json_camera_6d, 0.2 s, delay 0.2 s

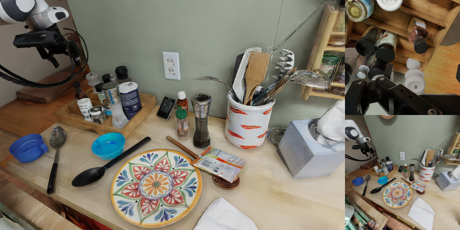R -411 -192 837, 13 65 75, -99 2 15, 88. Camera 535, -8 -81 -58
{"arm": {"position": [-0.411, -0.192, 0.837], "rotation": [-0.082, 0.758, -0.647, -0.988, 0.024, 0.153], "gripper": 0.088}}

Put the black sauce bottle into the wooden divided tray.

{"arm": {"position": [-0.416, -0.189, 0.836], "rotation": [-0.063, 0.743, -0.666, -0.993, 0.020, 0.117], "gripper": 0.088}}
